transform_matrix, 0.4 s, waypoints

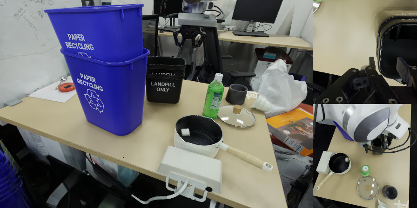R 766 -80 257, 15 -11 -98, 70 72 3, 40. Camera 258 506 468, 65 -54 -54, -63 -78 2
matrix: -0.702 0.697 0.147 0.766 0.689 0.716 -0.107 -0.080 -0.180 0.027 -0.983 0.257; gripper: 0.040

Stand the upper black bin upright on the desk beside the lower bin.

matrix: -0.703 0.694 0.154 0.775 0.687 0.719 -0.102 -0.086 -0.181 0.034 -0.983 0.202
